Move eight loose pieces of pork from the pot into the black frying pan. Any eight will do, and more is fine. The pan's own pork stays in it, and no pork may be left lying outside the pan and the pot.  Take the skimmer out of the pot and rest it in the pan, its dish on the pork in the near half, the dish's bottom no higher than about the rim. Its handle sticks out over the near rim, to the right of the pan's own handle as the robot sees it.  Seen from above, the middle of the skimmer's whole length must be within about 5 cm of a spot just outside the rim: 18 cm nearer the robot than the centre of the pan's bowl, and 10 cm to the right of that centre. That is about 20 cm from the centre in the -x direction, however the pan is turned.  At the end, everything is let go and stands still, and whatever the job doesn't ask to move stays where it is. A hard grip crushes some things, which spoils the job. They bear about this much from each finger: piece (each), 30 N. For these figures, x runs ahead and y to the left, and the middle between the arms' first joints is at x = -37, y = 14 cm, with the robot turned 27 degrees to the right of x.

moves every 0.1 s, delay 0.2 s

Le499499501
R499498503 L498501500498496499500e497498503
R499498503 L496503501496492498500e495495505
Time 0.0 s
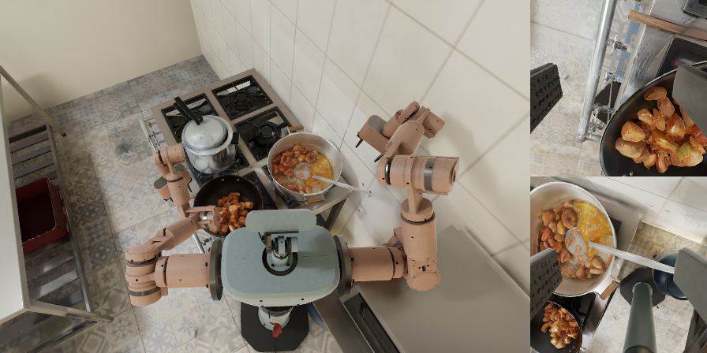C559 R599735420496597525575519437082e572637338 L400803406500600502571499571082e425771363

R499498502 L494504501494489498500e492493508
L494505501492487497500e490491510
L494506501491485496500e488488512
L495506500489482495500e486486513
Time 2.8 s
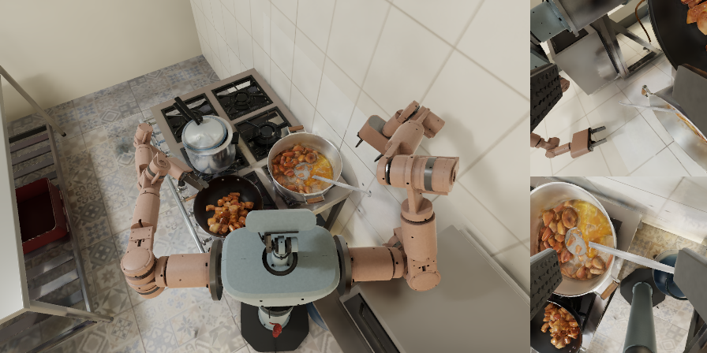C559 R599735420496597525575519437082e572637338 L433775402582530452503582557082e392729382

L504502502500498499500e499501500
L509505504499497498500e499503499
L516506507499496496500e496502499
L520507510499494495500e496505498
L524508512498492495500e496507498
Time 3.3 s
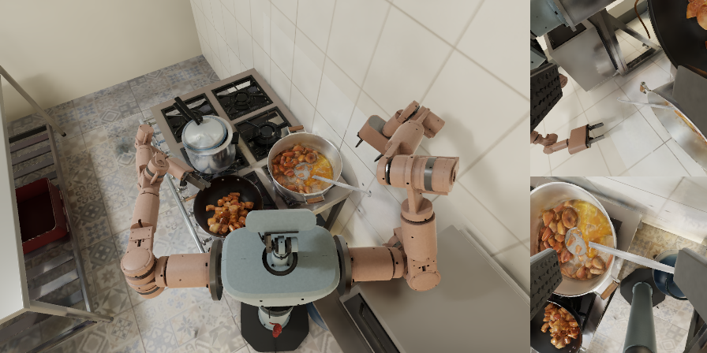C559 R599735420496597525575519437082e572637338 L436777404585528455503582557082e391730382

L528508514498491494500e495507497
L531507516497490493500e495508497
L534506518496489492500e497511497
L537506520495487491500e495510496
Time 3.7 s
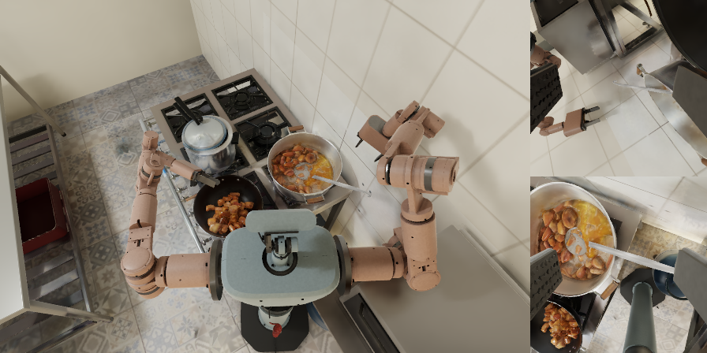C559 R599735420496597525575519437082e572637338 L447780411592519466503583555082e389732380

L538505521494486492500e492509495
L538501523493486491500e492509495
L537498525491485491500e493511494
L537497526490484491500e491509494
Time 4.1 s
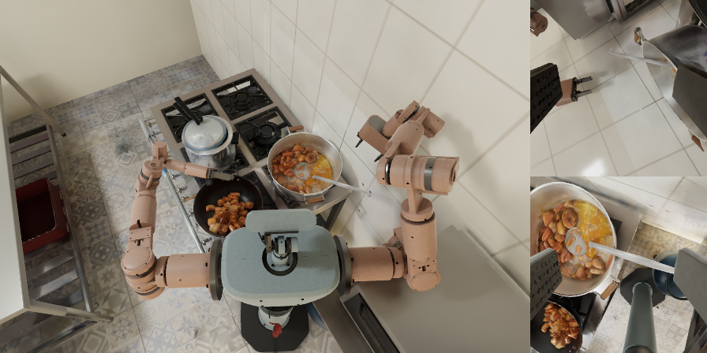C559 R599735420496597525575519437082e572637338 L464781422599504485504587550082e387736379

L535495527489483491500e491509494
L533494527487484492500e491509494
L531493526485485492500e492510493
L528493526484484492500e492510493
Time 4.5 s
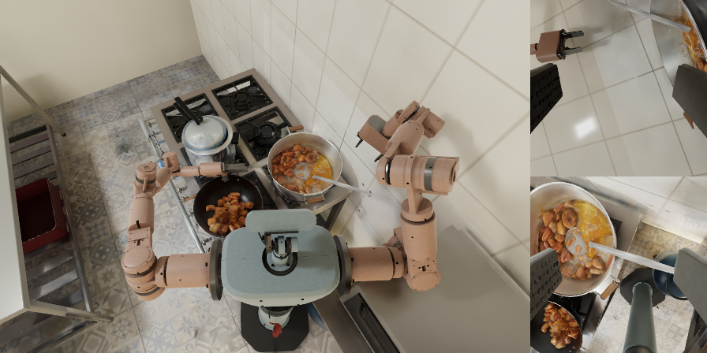C559 R599735420496597525575519437082e572637338 L479779434599490509506593537082e384740376

L525494523483485493500e491510493
L523494520482487494500e491510492
L521495517482488495500e492510492
L518496513481489495500e491509492
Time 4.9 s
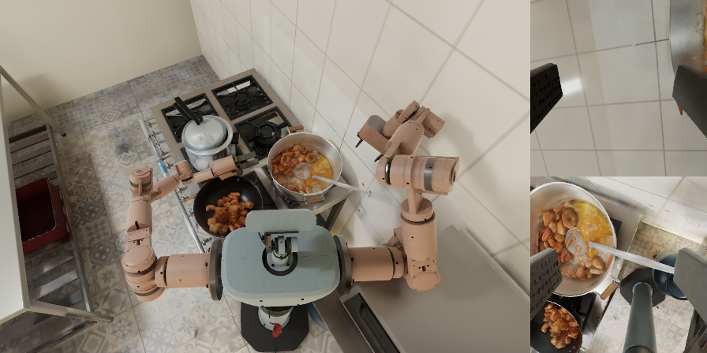C559 R599735420496597525575519437082e572637338 L490776444593484533511598515082e381744373

L516497507480491496500e492509492
L516499502480493497500e492508492
L514498497481494498500e492508492
L513499492482495498500e492508492
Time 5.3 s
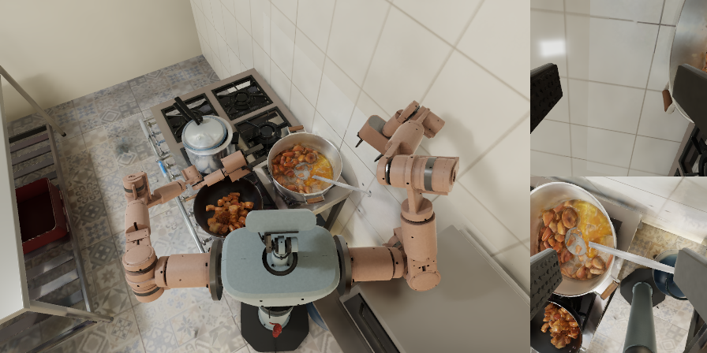C559 R599735420496597525575519437082e572637338 L498773449586490549517598490082e378748370

L512499487482497499500e493507493
L512499482483499500500e493506493
L510498479485499501500e493506493
L509500475485500501500e493506493
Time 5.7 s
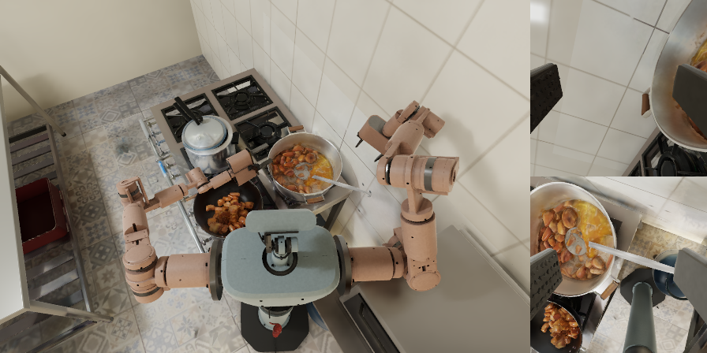C559 R599735420496597525575519437082e572637338 L503772445584499555521593470082e375750367

L507501472485502501500e493505494
L505500471487502502500e493503494
L504500472489502502500e494504495
L503499472492503503500e495504495
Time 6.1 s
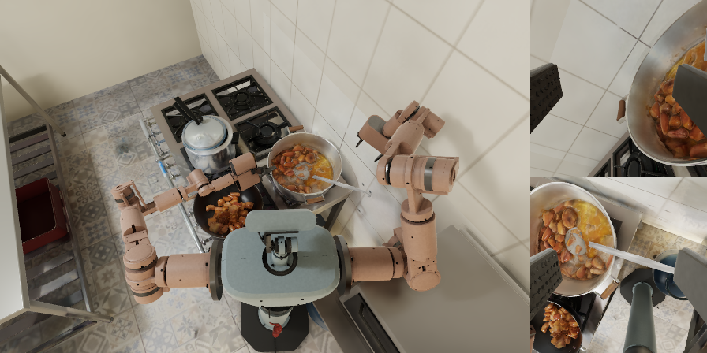C559 R599735420496597525575519437082e572637338 L508770434584513553520583448082e373753364

L502501473492503503500e495503496
L501502475493503503500e496502496
L500502478494503502500e497502497
L500502482495502502500e497502497
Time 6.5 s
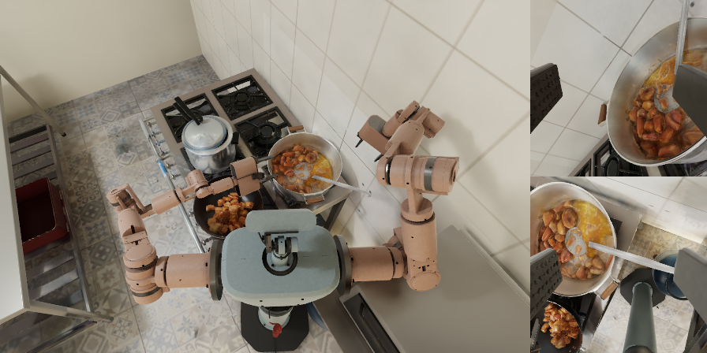C559 R599735420496597525575519437082e572637338 L509769425585520549515579441082e371754362

L500503486496501502500e499502498
L500503490497501501500e499501499
L500504494e499500499
L500503496
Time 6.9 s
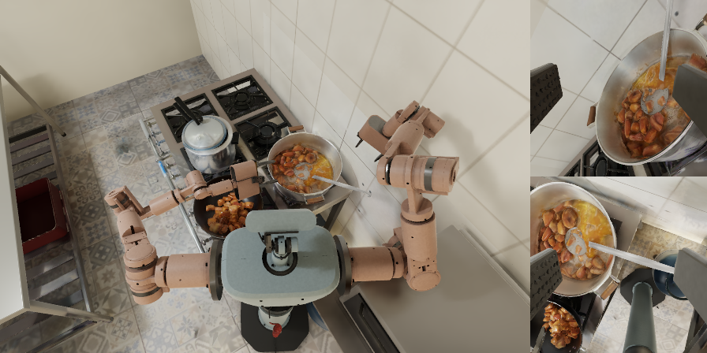C559 R599735420496597525575519437082e572637338 L509769419586524546512576437082e370754361

L501503496
L501504497
L501503497
L500503496
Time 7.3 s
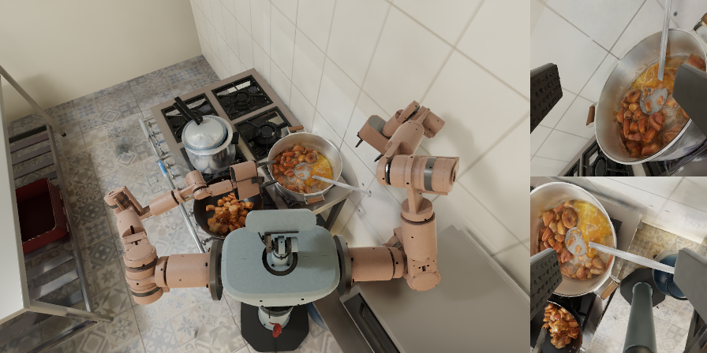C559 R599735420496597525575519437082e572637338 L509769419586525545512576436082e370754361

L500502498
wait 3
R504505498499500499500e502500501
R515518493497500496500e507499505
R528533486495498493500e514498509
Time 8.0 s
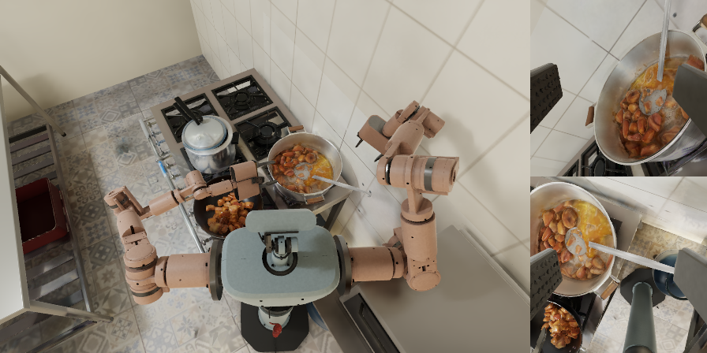C559 R599735420497597525575519437082e573637339 L509769419586525545512576436082e370754361

R536545478492496490500e521498514
R539551473491494489500e526498517
R537553471491490489500e529500518
R531551471491486489500e530501519
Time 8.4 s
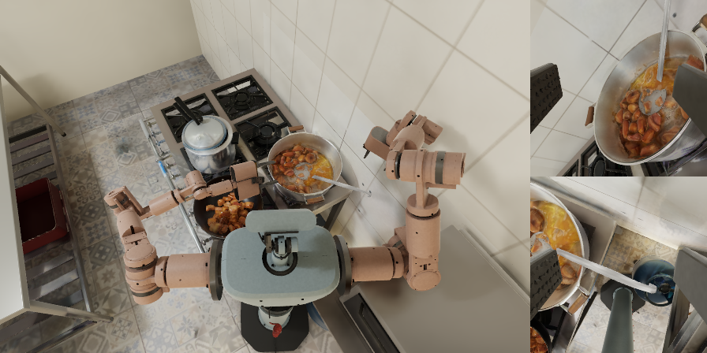C559 R614752413510598517580502441082e580636343 L509769419586525545512576436082e370754361

R522546475493484491500e531502518
R512540481495483494500e529503516
R505532487497484496500e525504513
R499523491498487498500e519503510
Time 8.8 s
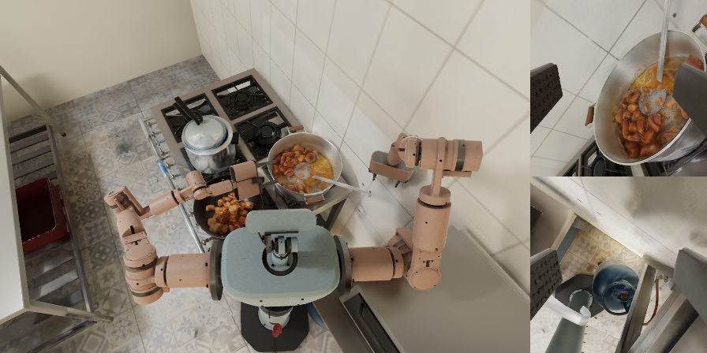C559 R625771403522597511591484461082e590637351 L509769419586525545512576436082e370754361

R497514495499492500500e512502506
R499506498e505501502
hold
hold
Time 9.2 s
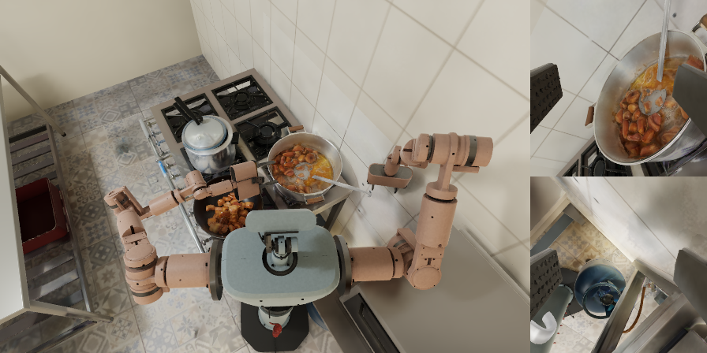C559 R625778401522597512595482474082e596638354 L509769419586525545512576436082e370754361

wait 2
R493500499499495499500e493500499
R475499498495482498500e481500497
R457500494491469497500e470500494
R449502489489463496500e465502492
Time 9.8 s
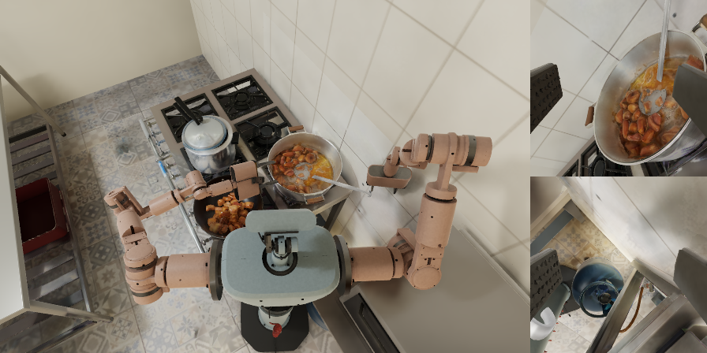C559 R621778400522597511597480486082e593638353 L509769419586525545512576436082e370754361

R455502488490465496500e467503492
R470502490493477498500e478502494
R489501496497492499500e491501498
R498500499
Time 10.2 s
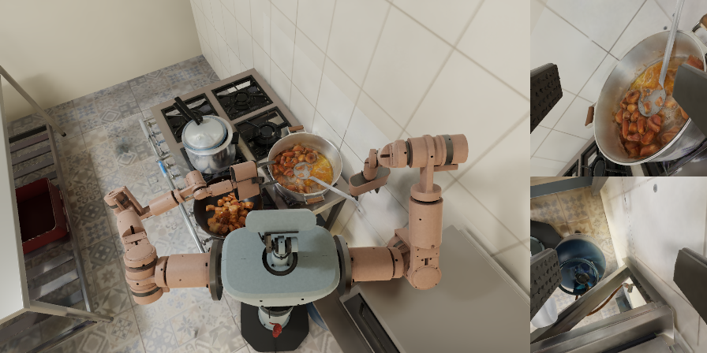C559 R604779395522597508592477532082e583638351 L509769419586525545512576436082e370754361

hold
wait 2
R500499501e501499499
R500495501500500502500e503497497
R500491502500500504500e507494493
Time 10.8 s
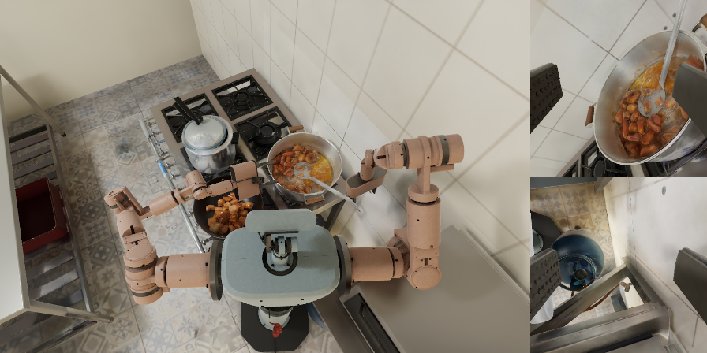C559 R603779394522597507590477536082e582638350 L509769419586525545512576436082e370754361

R501486504501500505500e511492490
R500482506502499507500e514489487
R498478507503500509500e516488484
R496474509504499511500e518487481
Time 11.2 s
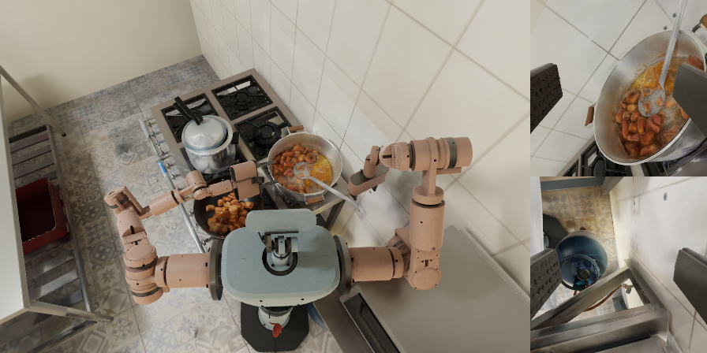C559 R602774396515599508590483539082e585635346 L509769419586525545512576436082e370754361

R494471511505498513500e520487480
R493467514507498514500e521488478
R492464516509496514500e521489477
R491462517510495514500e522490476
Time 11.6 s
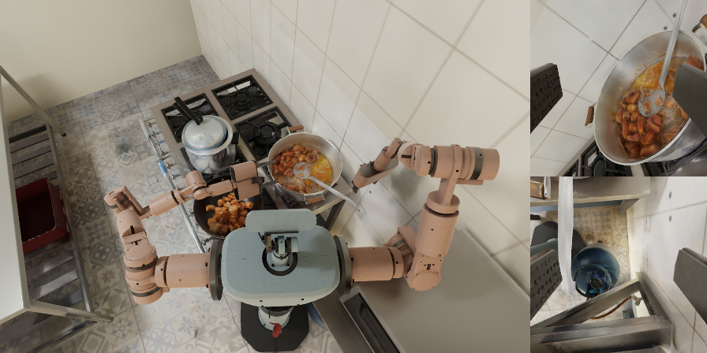C559 R599762400496599515590497543082e593630339 L509769419586525545512576436082e370754361

R492461518511496514500e521491476
R493460518513496513500e520493477
R495461517513495511500e518494477
R496464515512496509500e516496481
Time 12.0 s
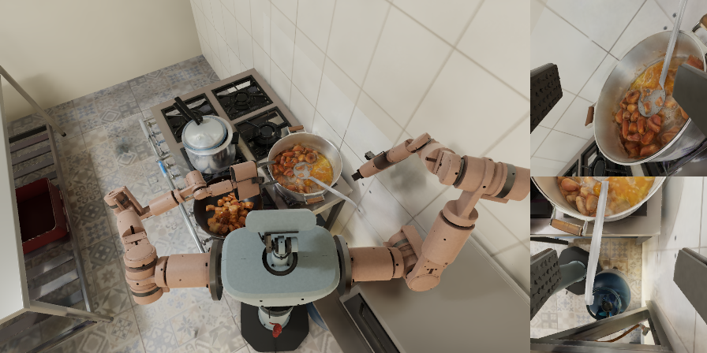C559 R595746407474592529585508552082e602627330 L509769419586525545512576436082e370754361

R497469512511497507500e513497483
R499476509508498506500e509498488
R500485505504499504500e506499494
R500494502e502500497
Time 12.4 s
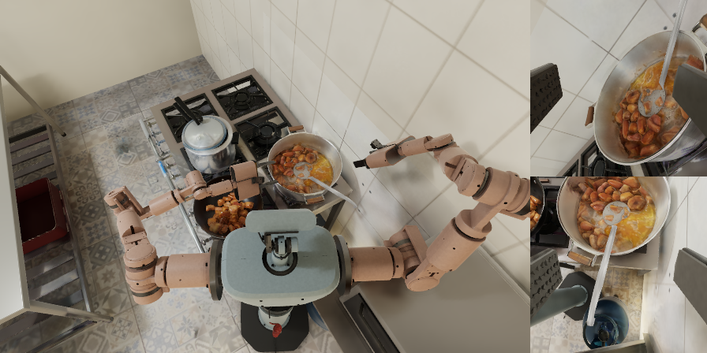C559 R593733412462583540581509558082e607625324 L509769419586525545512576436082e370754361

hold
hold
hold
hold
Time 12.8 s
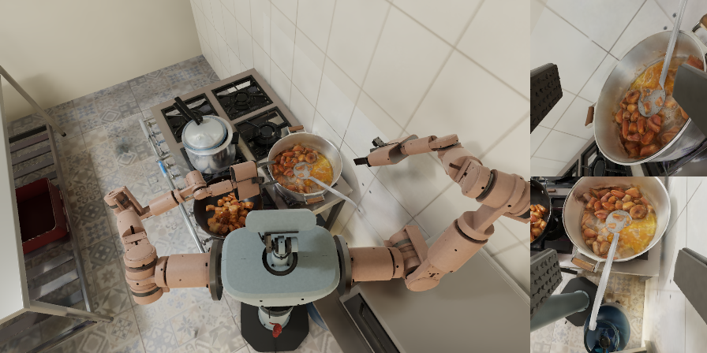C559 R593732412461583541581510558082e608625323 L509769419586525545512576436082e370755361

L508503497501500499462
L515506494501499499462
L533513486501499497486
L548519480502498496500
L558523476502498495500
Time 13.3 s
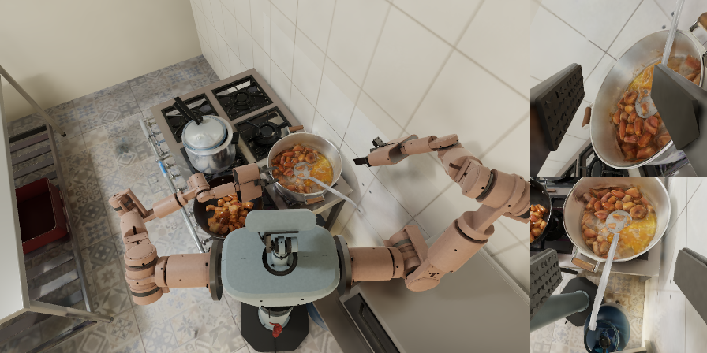C559 R593732412461582541581510558082e608625323 L515772417585523547514577438047e379764358

L561524475503498495500
L557522476502498495500
L552519478502498495500
L550518480502498496500
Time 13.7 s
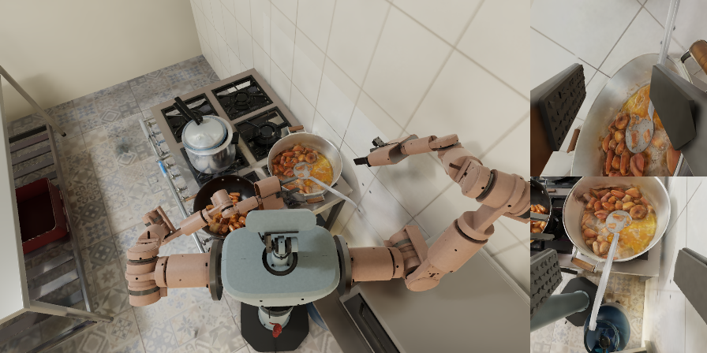C559 R593732412461582541581510558082e608625323 L539782408585515550520578441046e402782346

L549517480502498496500
L548517480502498496500
L547517480502498496500
L535512485501498497500
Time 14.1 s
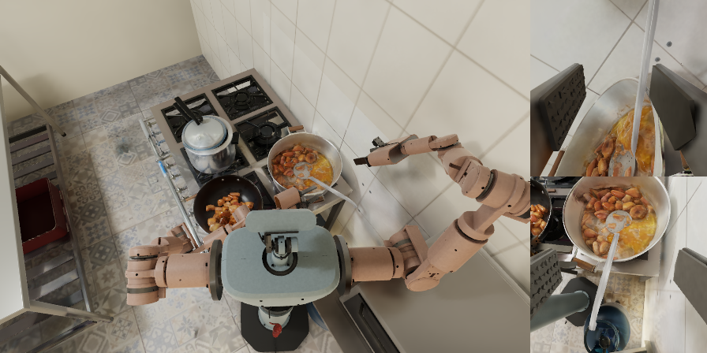C559 R593732412461582541581510558082e608625323 L557789402584509553526580445046e421790334

L523507490
L511503495
L503501499
hold
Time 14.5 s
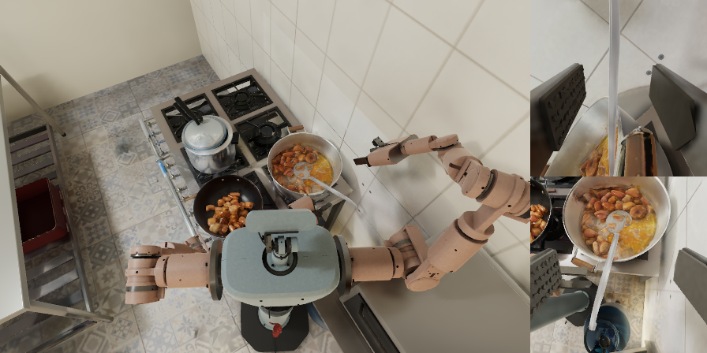C559 R593732412461582541581510558082e608625323 L571794398583506555529580447046e436791325

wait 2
L508500504
L515501509
L520500513501500499490
L523499515501500499490
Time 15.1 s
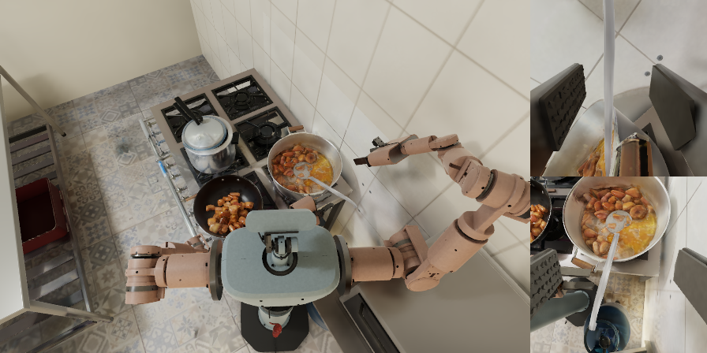C559 R593732412461582541581510558082e608625323 L573795399583506555529580447046e439789326

L520499512
L517498510
L510498505500500500463
L503498501500500500463
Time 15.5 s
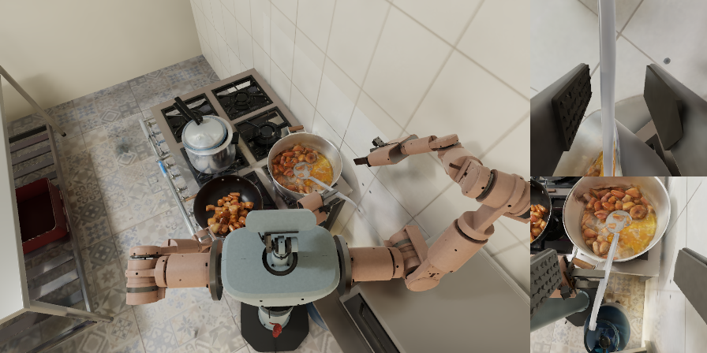C559 R593732412461582541581510558082e608625323 L581796405583505555530580448038e446785331

L500500500500500500488
L500501500500500500491
L500500500500500500491
L500500500499500500491
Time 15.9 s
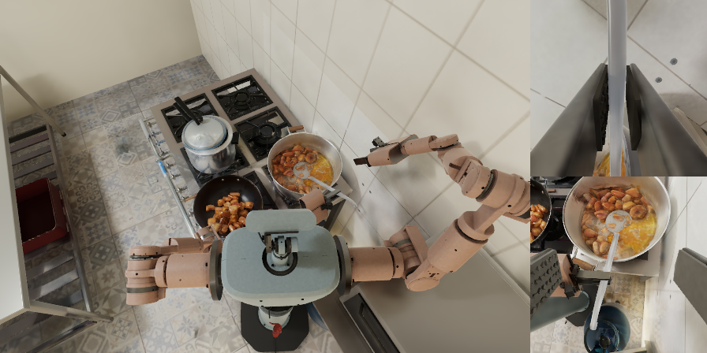C559 R593732412461582541581510558082e608625323 L582794406583504556530581450010e448783332

hold
hold
hold
hold
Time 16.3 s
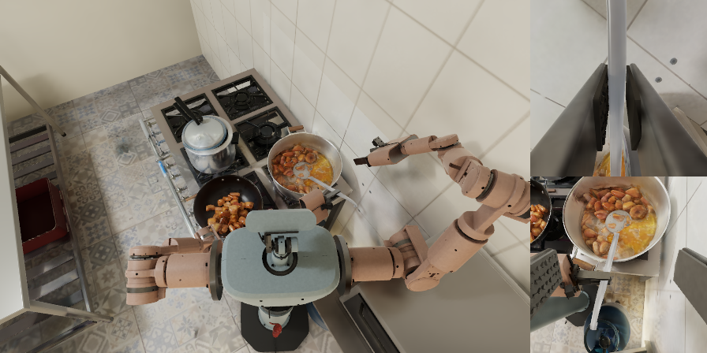C559 R593732412461582541581510558082e608625323 L582794406583505556529581449010e446784334

L494494498499502499491
L489488497498504499491
L482482496497507499491
L477475496497508499491
L476471501496507499491
L478468503496506498491
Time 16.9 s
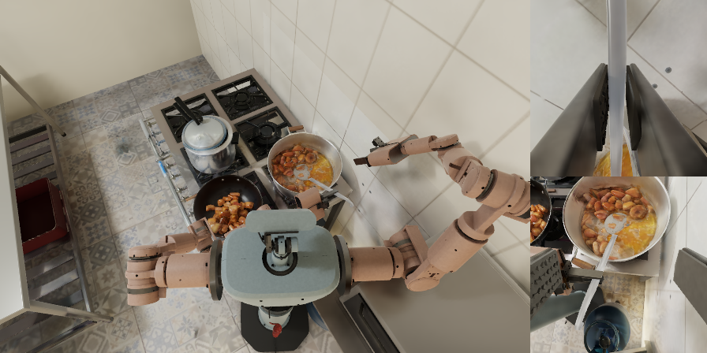C559 R593732412461582541581510558082e608625323 L577788404587506549528576442010e438783340

L483460512493503497491
L488455520488500496491
L487445530483497493491
L484439538479495491491
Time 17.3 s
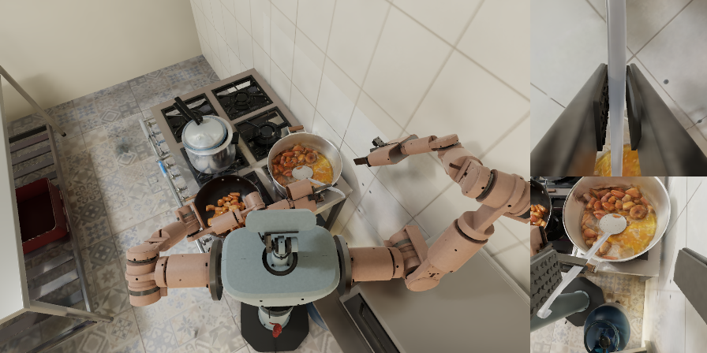C559 R593732412461582541581510558082e608625323 L568773407590508542529563427010e426777355

L479443545479494490491
L475449550479493490491e514495502
L470459555479493490491e515498500
L467466558478493489491
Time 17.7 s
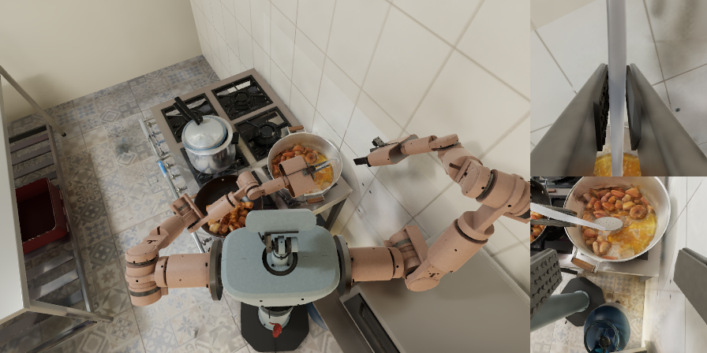C559 R593732412461582541581510558082e608625323 L561752422588509547542534416010e426771361

L463476559480493489491
L459481560482492488491e505493506
L455490559482492488491e506498502
L452496558481492488491
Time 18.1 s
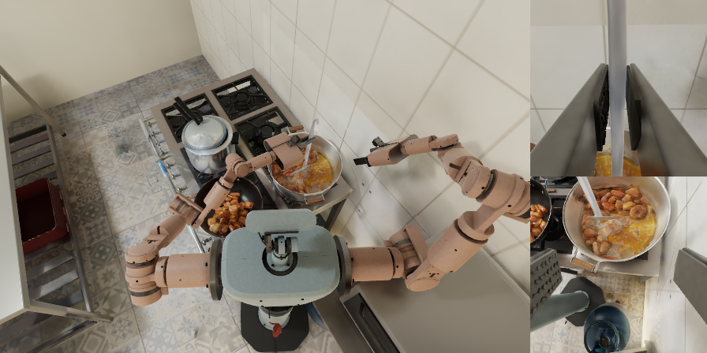C559 R593732412461582541581510558082e608625323 L545739446584509553554498416010e429768363

L450504554482492487491
L447509552483491487491
L445516548484491487491e499503499
L444522545485491487491e501504497
